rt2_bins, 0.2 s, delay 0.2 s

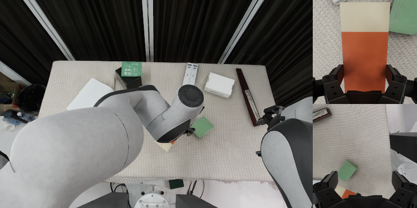R 322 -314 323, 0 0 -100, -98 18 0, 85. L 405 -94 100, 0 0 -100, -61 -79 0, 65. Camera 215 -2 854, 36 0 -93, 3 -100 2

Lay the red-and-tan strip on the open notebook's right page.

0 128 128 128 128 128 128 0 128 130 128 128 128 128 105
